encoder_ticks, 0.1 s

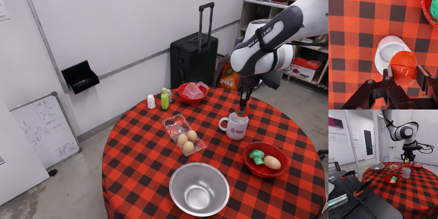R joints -1 41 -19 -104 19 142 -50, 614 -205 169, 0 -1 -100, -34 94 -1, 39. Camera 302 505 750, 58 -51 -63, -69 -72 -4
2040,2516,1831,865,2266,3666,1475,39

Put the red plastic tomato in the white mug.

2032,2548,1834,907,2270,3652,1481,0
